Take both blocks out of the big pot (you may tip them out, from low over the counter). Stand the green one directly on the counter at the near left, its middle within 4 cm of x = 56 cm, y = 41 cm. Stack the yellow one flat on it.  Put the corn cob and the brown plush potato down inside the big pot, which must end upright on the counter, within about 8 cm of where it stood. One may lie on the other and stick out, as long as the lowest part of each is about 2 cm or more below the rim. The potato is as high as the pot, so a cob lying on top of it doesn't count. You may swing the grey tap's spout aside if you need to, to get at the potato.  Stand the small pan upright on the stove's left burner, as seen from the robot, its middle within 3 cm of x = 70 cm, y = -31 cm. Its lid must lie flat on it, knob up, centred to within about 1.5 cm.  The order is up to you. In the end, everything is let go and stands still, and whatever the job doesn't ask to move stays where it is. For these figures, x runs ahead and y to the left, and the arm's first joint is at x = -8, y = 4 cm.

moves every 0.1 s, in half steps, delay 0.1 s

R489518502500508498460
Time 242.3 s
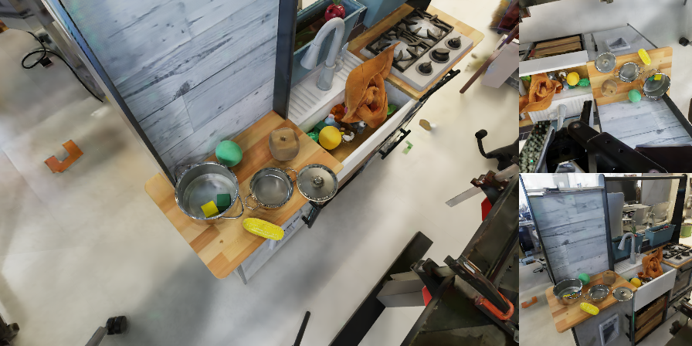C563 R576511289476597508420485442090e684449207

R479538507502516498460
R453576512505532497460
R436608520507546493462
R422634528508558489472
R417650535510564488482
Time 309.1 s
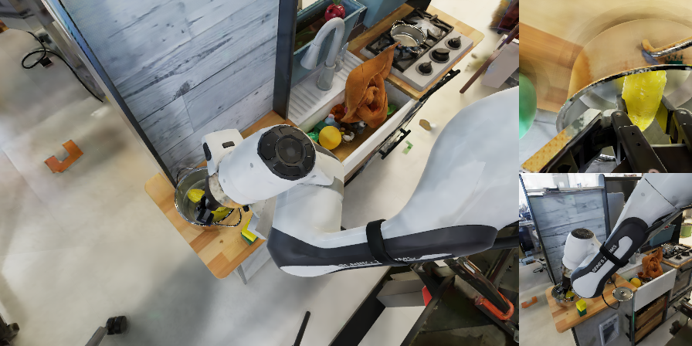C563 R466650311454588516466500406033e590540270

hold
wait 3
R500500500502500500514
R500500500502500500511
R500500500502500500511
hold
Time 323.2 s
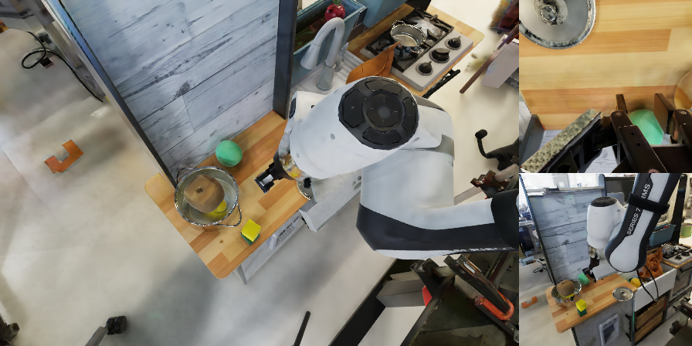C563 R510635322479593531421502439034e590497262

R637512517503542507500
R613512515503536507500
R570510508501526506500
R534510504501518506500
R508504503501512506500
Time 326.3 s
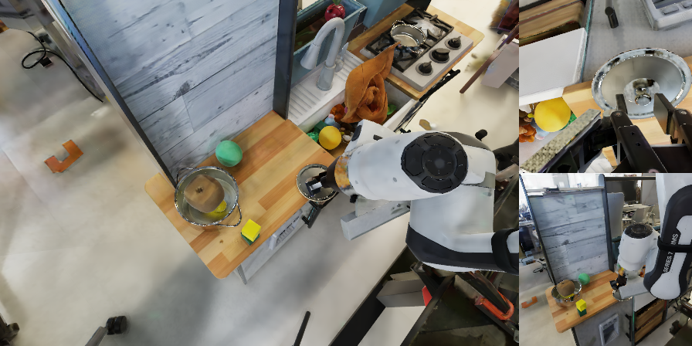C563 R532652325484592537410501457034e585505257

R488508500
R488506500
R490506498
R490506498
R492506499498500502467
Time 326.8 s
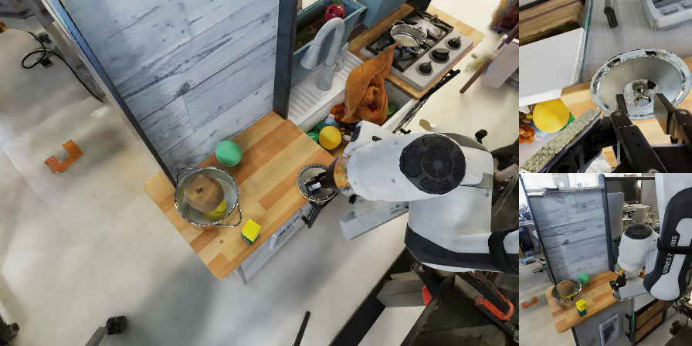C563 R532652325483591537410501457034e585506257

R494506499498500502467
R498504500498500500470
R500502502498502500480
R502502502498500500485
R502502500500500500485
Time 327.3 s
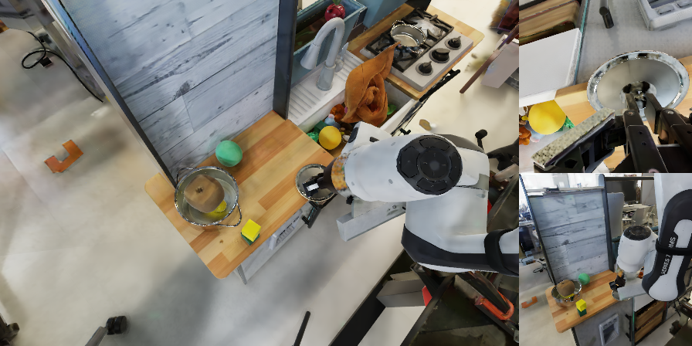C563 R530653324483591537410500457015e585506257

R504502501500500498485
R504502499
R504502499
R504502499
R504502499
R504486499
R504470499
R504440499
R504410499
R508374501
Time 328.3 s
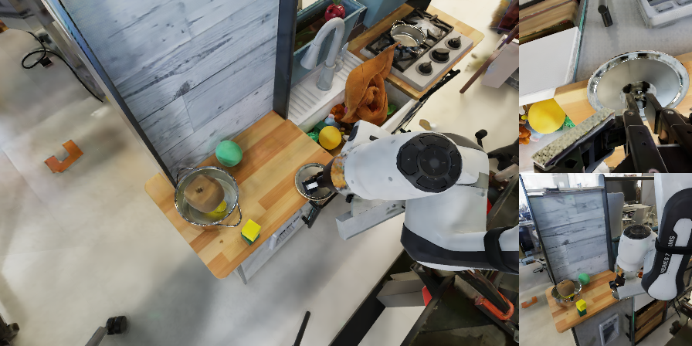C563 R530651325482591537409499458015e585505258

R516348503
R546360538
R576384569
R600422604
R613452624
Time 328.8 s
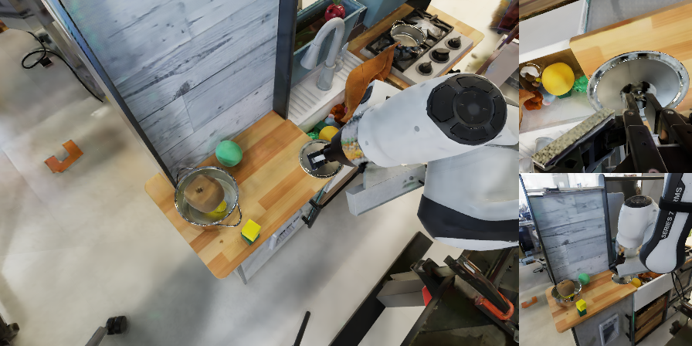C563 R532633333483591538409500458015e592491261

R610470630
R600474628496494501490
R586474628497494504490
R579470633499494504490
R577470635501494504490
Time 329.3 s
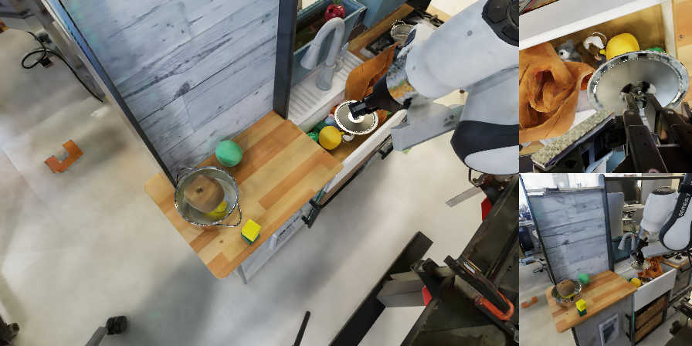C563 R554630359485592536409501459015e606488281

R577474635500494502490
R576478637
R576482640
R577488645e594538570
R575494644502494500490e588550566
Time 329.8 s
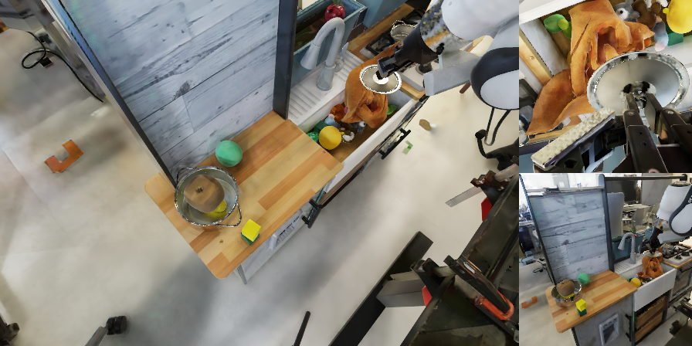C563 R572627384484592536409500459015e625490297

R573498644
R571500644
R571500648
R572500650
R570500652
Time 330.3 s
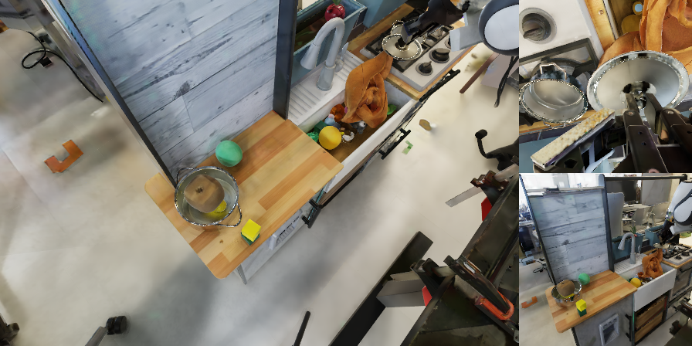C563 R589625410484592535410500457015e641499308

R568502651
R555514631
R542524612
R518540572
R497550542
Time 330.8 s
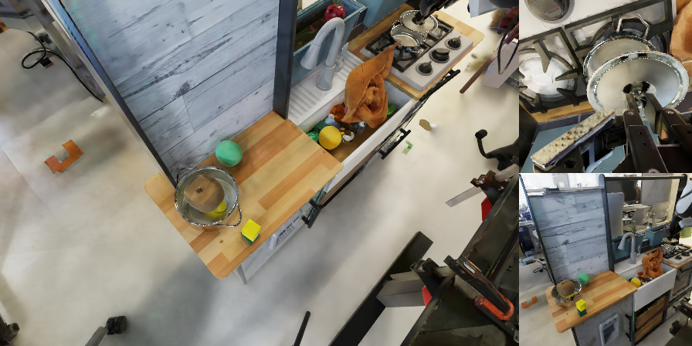C563 R605625433483592535409500458015e651514313

R485548520
R480540511
R480528509
R482518509504496499490
R483508507504494499490
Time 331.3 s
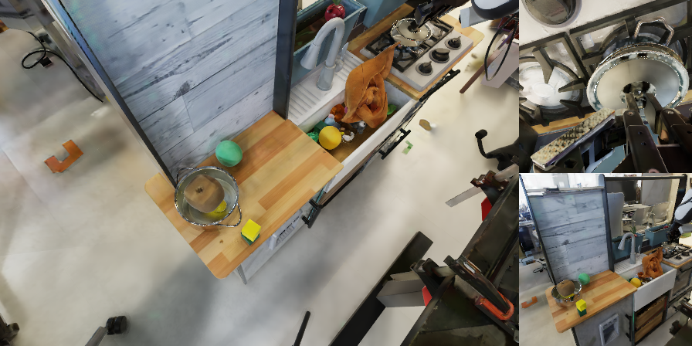C563 R606634435482592535409499458015e651525314

R483502507502494498490
R483498507502496498490
R483496505
R483496503
R482498501
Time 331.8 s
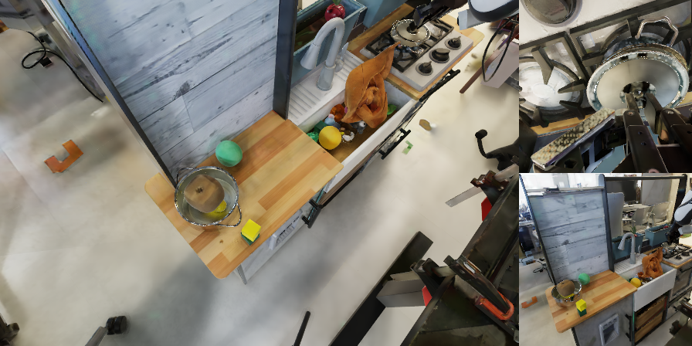C563 R606635436482592535410499457015e651527314

R484498501
R490500500
hold
R506500503
R508500501
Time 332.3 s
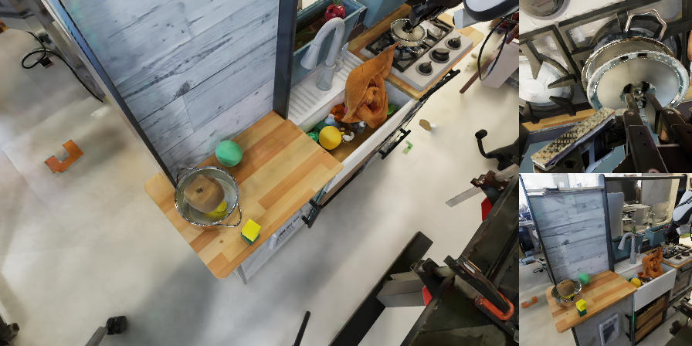C563 R603634436482592535410499456015e649528313

R508500501
hold
hold
hold
hold
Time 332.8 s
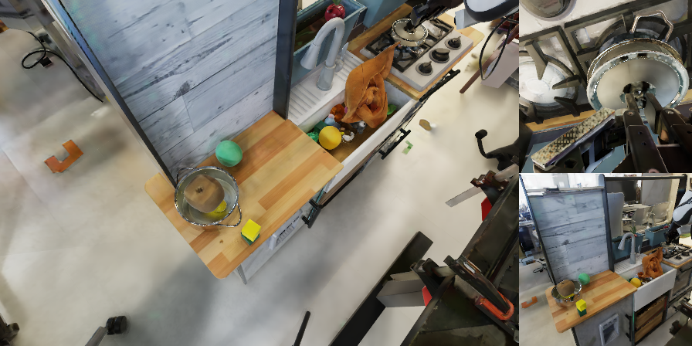C563 R604635436482592536410500456015e649528313

R498506498
R501512496
R501516496
R501518496
R500514500
R500508502
R499504504
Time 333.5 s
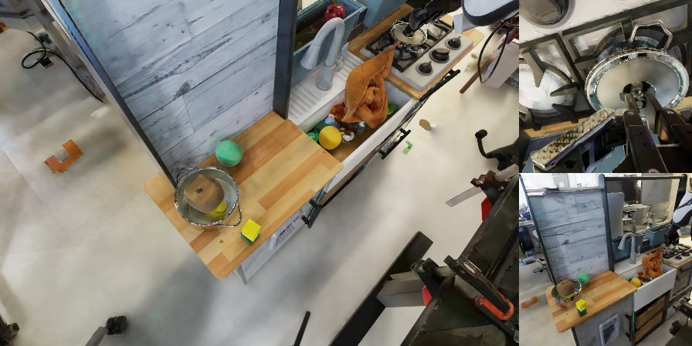C563 R604637435483592535410500456015e649529313

R499502504
R499502504
R499502504
R499502504
hold
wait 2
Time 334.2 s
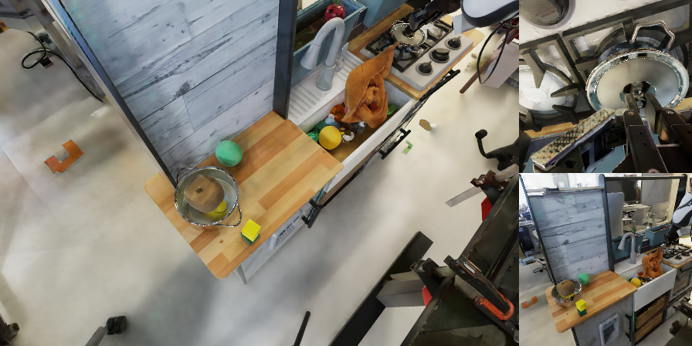C563 R604637436483592535410500456015e649530313

hold
hold
hold
hold
hold
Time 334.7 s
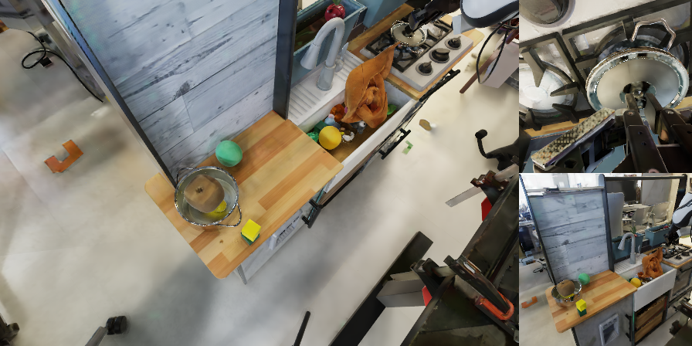C563 R604637436482592536410500456015e649530313

hold
R498500500500498500517
R498500500500498500517
R500500498500500500517
R500500498500500500508
R500500498
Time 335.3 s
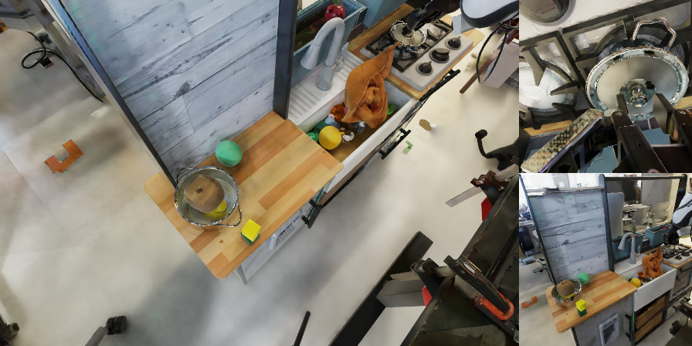C563 R604637436482592536410500456032e649529313

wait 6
R500484498
R500468498
R502436490
R503410482
R514394454
R527390425
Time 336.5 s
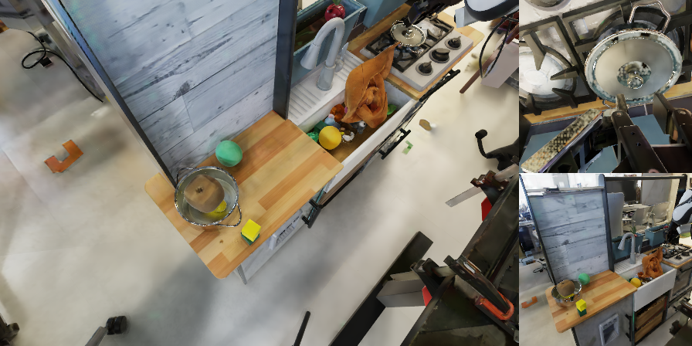C563 R603631437481591538411500455032e650524313

R533408414494502497500
R538428409492502497500
R533454424493502495500
R528474442495502495500
R521486461
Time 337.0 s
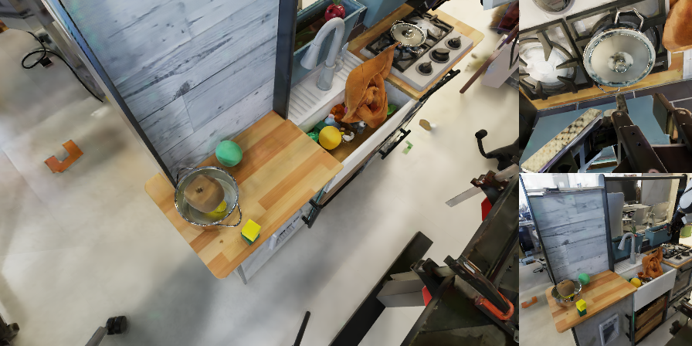C563 R605617428481591537411499455032e654504312

R515490472
R513490482
R513490486
R512488490
R509490493
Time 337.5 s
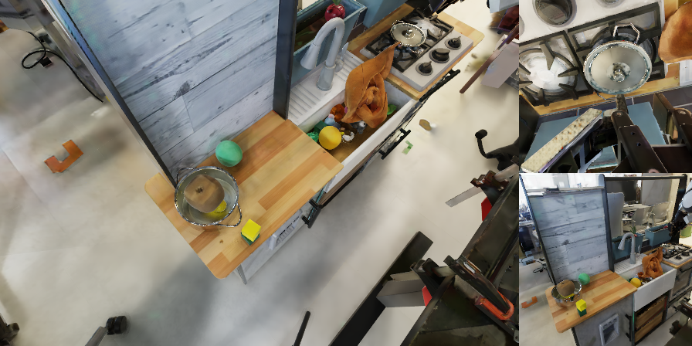C563 R606617425482592536410500456032e654501311

R505494497
hold
hold
R498504502
R497504504
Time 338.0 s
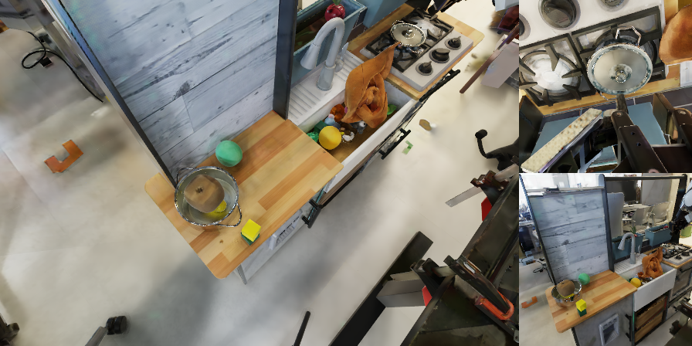C563 R607616425483592536410500456032e655499310

R497502504
R497502504
R497502504
R497502504
R497502504
R497502504
R497502504
R497502504
R497502504
R497502504
R497502504
R497502504
R497502504
R497502504
R497502504
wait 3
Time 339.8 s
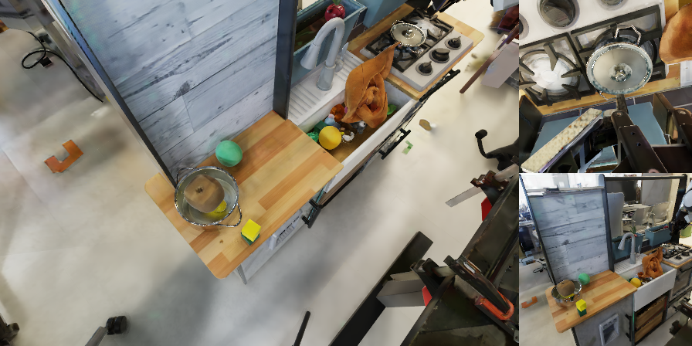C563 R607616425483592536410500456032e655499310

hold
hold
hold
hold
hold
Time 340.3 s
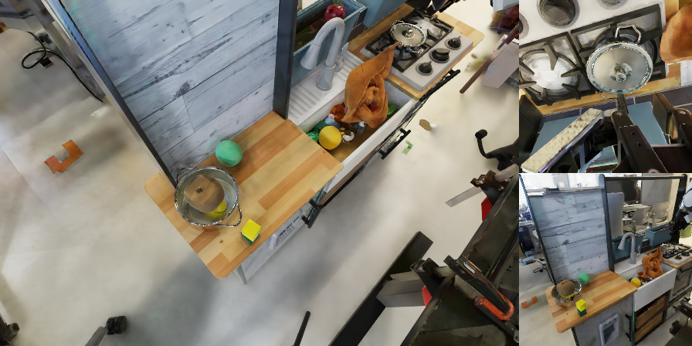C563 R607616425483592536410500456032e655499310

done
